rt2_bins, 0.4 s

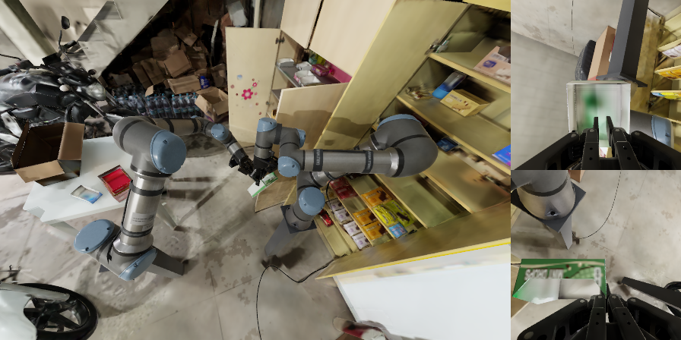R 146 -205 382, -29 7 -95, -52 83 22, 2. L 219 -213 338, -85 -45 -27, 51 -83 -23, 15. Camera -274 -24 1078, 57 -21 -79, -21 -97 11

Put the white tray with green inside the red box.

0 128 128 128 128 128 128 255 129 129 127 128 128 128 213
